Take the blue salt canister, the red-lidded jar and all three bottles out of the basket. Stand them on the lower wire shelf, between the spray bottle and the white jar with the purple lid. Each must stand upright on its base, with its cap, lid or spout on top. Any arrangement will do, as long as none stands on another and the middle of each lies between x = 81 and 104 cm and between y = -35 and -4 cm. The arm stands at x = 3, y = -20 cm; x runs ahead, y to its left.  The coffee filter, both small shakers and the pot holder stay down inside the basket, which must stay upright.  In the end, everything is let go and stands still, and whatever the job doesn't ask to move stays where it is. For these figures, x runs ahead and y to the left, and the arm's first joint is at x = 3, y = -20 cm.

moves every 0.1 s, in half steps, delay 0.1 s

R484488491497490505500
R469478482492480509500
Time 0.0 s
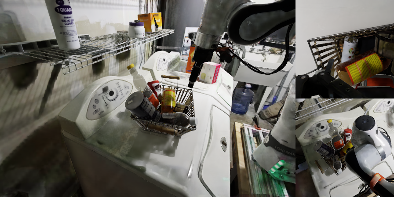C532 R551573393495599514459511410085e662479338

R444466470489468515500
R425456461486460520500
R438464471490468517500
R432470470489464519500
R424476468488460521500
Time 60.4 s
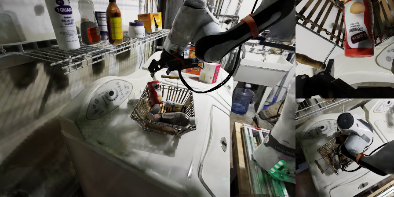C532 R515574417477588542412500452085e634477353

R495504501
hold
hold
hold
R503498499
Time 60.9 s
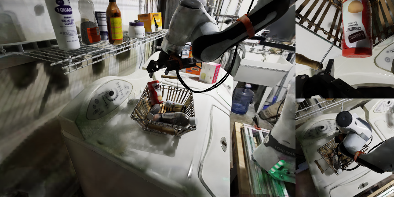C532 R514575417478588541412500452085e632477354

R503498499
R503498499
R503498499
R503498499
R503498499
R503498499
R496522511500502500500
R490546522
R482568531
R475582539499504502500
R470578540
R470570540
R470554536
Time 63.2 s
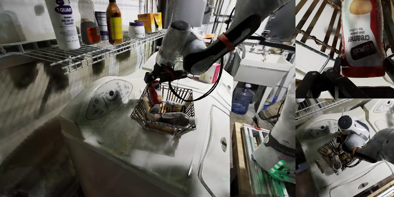C532 R510591424479589541412500453067e620481360

R498508503500502500460
R498508503500500500460
R498508503
R498508503
R498508503
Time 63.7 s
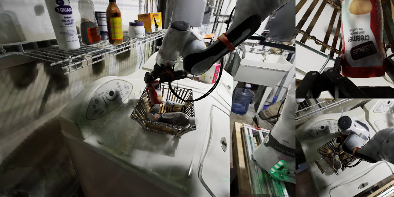C532 R510591424479589541412500453067e620480360

R498508503
R499490502
R501474498
R504446493
R507416488
R510390483
R515374474
R521400471
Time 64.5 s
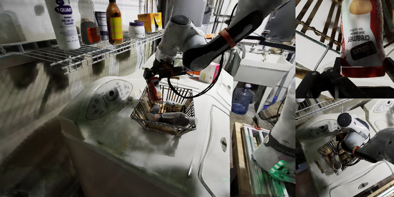C532 R509584425478588542411499455067e622480359

R523432472
R522462474496496495490
R520480477496496495490
R518484476496496495490
R516484479498496496490
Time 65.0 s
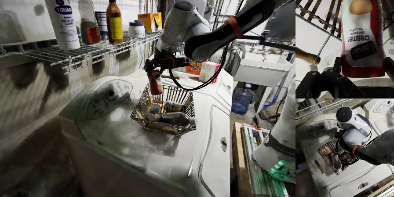C532 R510575424478588542411499455067e627478356

R513486482
R510490487
R506496494
hold
R501504503
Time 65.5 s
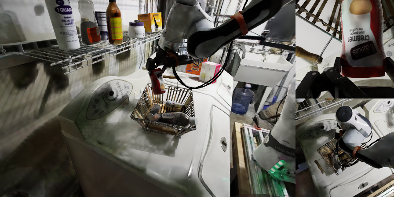C532 R512573421478589541412500453067e630478355

R498504503
R497502505
R495502504
R495502504
R495502504
R495500504
R495502504
R495500504
R495500504
R494500503
R495500501
R495500501
R495500501
R495500501
R495500501
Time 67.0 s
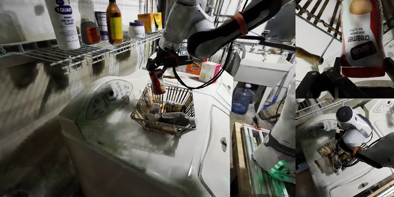C532 R512573421479589541411500454067e630478355

hold
hold
hold
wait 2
R496462495504494505490
R489424491508488507490
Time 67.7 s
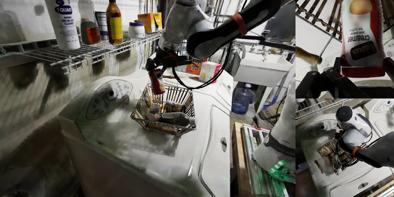C532 R511573421478588541412500453067e630478355

R480382479514482512490
R474354469517478514490
R466344455519476515490
R460348449520476514490
R450356446521476512490
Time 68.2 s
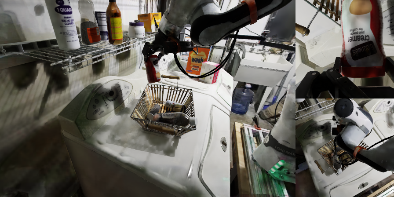C532 R504552418465582545417495444067e635477352

R442366448522476510490
R431374451524478511490
R422378455525478510490
R407384460526478511490
R395388465526478511490
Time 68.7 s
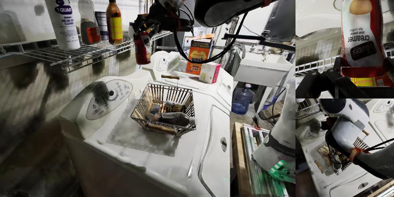C532 R491527408450572548426494433067e637477350

R378398476525480512490
R364406484525480512490
R367426499524482511490
R373444512522484510490
R381456519520486509490
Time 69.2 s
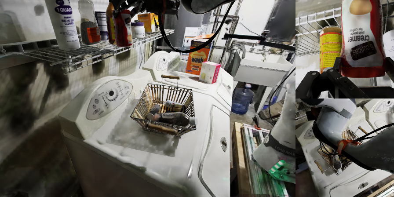C532 R471509403438560551435497424067e627478352

R408468516516488505490
R412476525512490503490
R410480531511492502490
R407482537510494503490
R422486531508496502490
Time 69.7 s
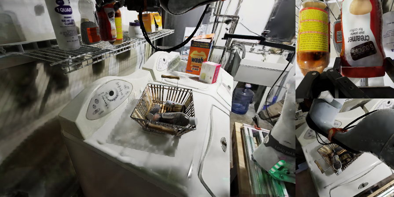C532 R456505407433554551439500421067e614482356

R440508528506496501490
R457522522504498500490
R471528518
R480526514
R490522510
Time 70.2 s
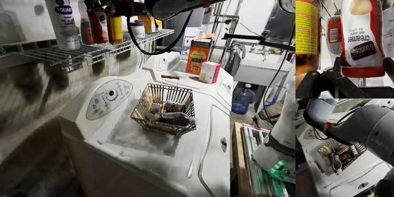C532 R447509410433554551440501420067e605486359

R493518508
R497512505
R501512503
R502514501
R503518502
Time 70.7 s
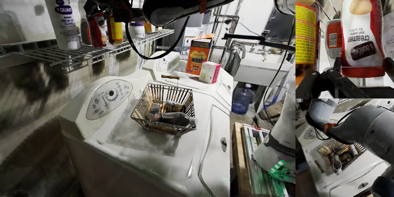C532 R446513411433553551440502420067e604487360

R504520500
R504514500
R504512500
R505512499
R505510499
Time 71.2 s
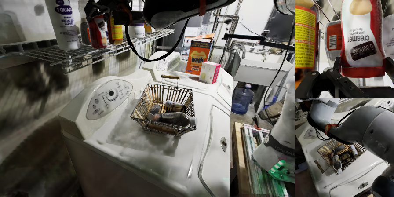C532 R445514411432553551440502420067e603487360

R505510499
R505510499
R505510499
R507510500
R507510500
R507510500
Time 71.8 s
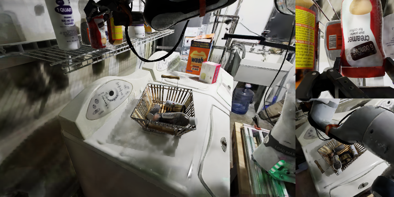C532 R445514411432552552440501420067e604487360

R505510499
R505510499
R505510499
R504510500
R504510500
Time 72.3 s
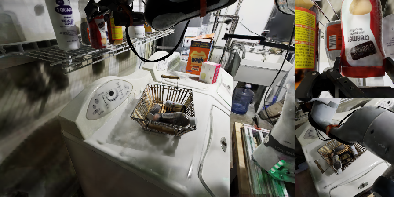C532 R446514411431551552440501420067e604487360

R503510499
R500506500
R500500500500500500490
R500500500500500500519
R500500500500500500519
R499500502500500500519
R497492501500500500512
R495478501
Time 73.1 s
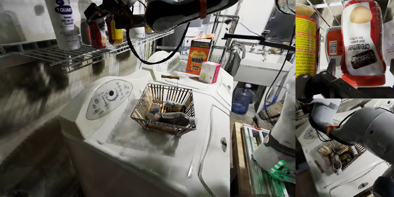C532 R446517411432553551440502420083e604487360

R495476501
R494478503
R494484503
R495492501
R495500501
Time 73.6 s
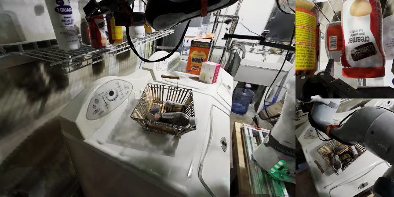C532 R446514411432552552440501420085e605487360

R496504502
R497506501
R515488486
R535470472
R558466455494498494500
R582468441489496491500
R593480438486496488500
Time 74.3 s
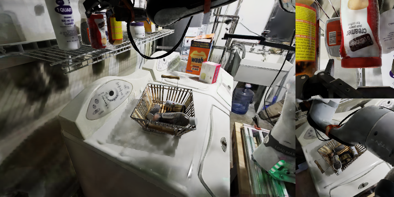C532 R448510409431552551440499420085e607485359

R605504438480496482500
R610524441477494480500
R611538444474492478500
R588534459480494482500
R587544465480494482500
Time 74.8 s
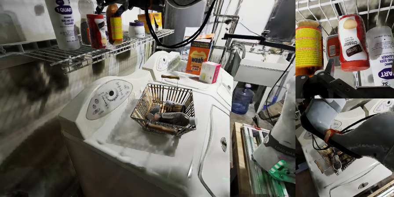C532 R462509399435565540442493419085e619480354

R589554466479496481500
R594564464475494479500
R580550473482496483500
R582552478481496485500
R583558481479496484500
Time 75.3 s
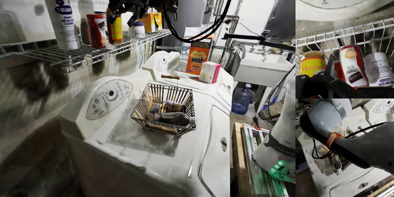C532 R473518392442577528444488418085e626478352

R590570480477496480500
R575556486481496485500
R575558486481496485500
R576562484479496484500
R583572481477496480500
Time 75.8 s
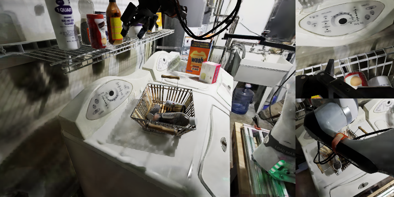C532 R484528389450585516444483419085e631477351

R569558484481498485500
R566560485479498484500
R567566483478498483500
R573576482475496479500
R561560487481498485500
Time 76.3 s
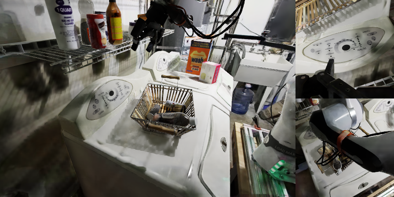C532 R493540386461592503443478421085e633477351

R559562486481498485500
R560568484478498483500
R566580482475498479500
R553564489481498485500
R547568490479498484500
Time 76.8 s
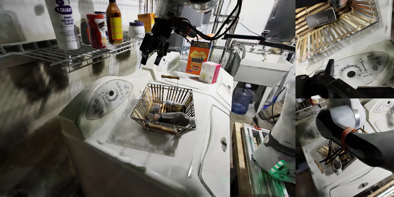C532 R503553383472595489442474423085e633477352

R546576488479498481500
R551586488475498479500
R541570493482498483500
R539574492480498482500
R538576490479500481500
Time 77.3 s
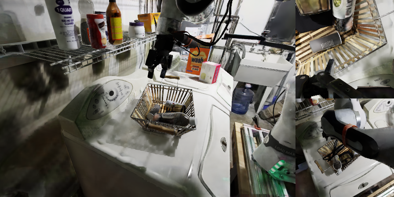C532 R510566381484596477441472425085e630478354

R539580488478500478500
R534572494480500482500
R528564495484500484500
R524554498486500485500
R522544499488500489500
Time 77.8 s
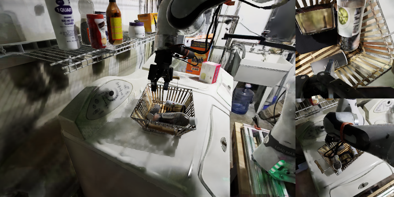C532 R515578378495594465438470427085e623479356

R516536500490502490500
R512528503492502491500
R511522504491502492500
R510520506492502493500
R510518506492502493500
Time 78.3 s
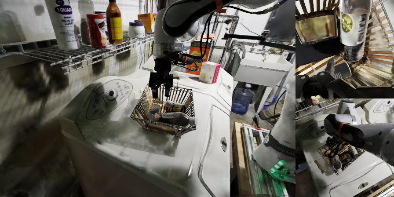C532 R517585376501592460437469428085e619480358

R510518506494502494500
R508516507494502494500
R507512508496502495500
R507506508
R506502510
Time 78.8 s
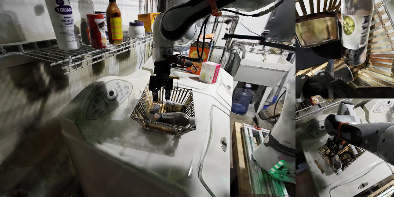C532 R518588375503591458437469429085e617481359

R506500510
R506500510
R506500510
R506502510
R503502506
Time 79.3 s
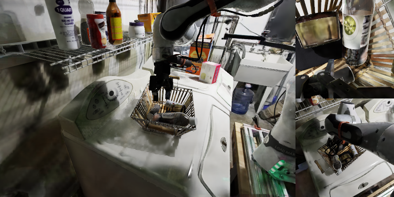C532 R518588376504590457436469429085e617481359

hold
hold
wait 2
R499526486500500500492
R500554472500500500492
R500554472502500501494
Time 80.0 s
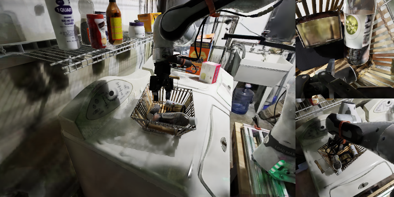C532 R518589376504590456436469430080e616482360

R500568468
R499574465
R500574463
R502572464
R503560471
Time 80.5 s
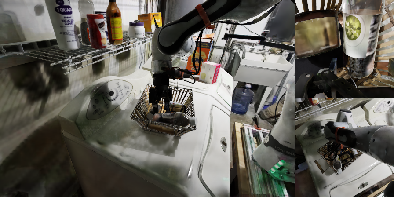C532 R518600371505589455436469430077e612483360

R502550476
R502532485
R501518491504502505500
R501510494504502505500
R500506496504502505500
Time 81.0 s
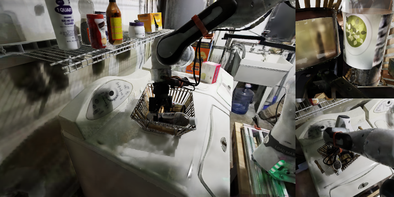C532 R518607368505589455435469430077e609484360

R502506497504502505460
R502506497504502505460
R503506495503500502460
R506502494503500502460
R506498494502500501460
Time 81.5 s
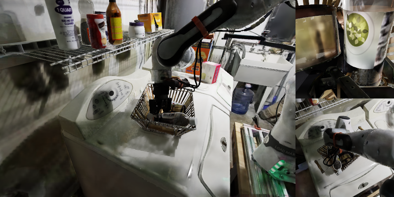C532 R518608368504590456435469431059e610484360

R506498494502500501460
R506498494500500500460
R506498494
R506498494
R505500496
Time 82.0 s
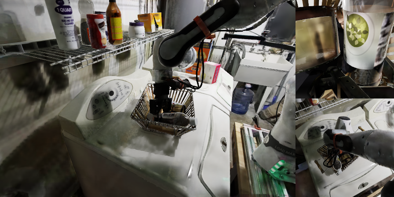C532 R518608368502590457435469430059e611484359

R505498496
R504482498
R503464499
R500436504
R495410509
R488390516
R482380527
R483408529
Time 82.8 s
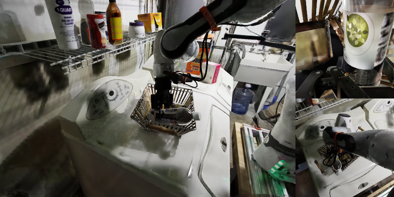C532 R519599365503589455437467430059e615482358

R486438531505504496490
R490468533505504496490
R491484532503504495490
R491486532503504495490
R490486533503504495490
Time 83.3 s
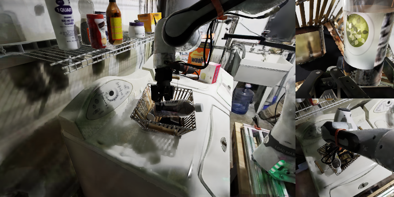C532 R518591365502590456437467430059e618481357

R487488530502504497490
R486492520
R490498510
R493502500
R497504498
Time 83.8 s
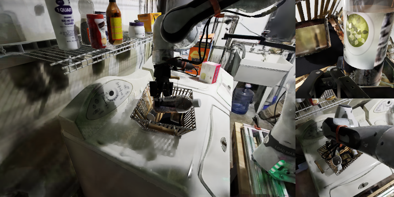C532 R517589370503590457435469431059e617481358

R499502497
R500500496
R500498496
R500498496
R502498497
R502498497
R502498497
R502498497
R502498497
hold
